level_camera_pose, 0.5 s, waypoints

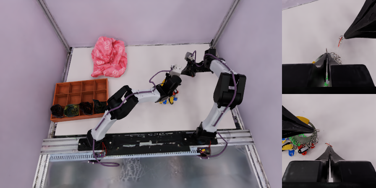R 266 839 600, -83 49 28, 30 -2 95, 2. L 199 848 567, 30 30 90, 95 2 -32, 2. Camera 947, 0 89 47, 100 0 0
R567710400417549528530498595002 L550712392530530590595502468002

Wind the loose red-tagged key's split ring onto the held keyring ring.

R567710400417548528530497595000 L551713392528522593596502471000
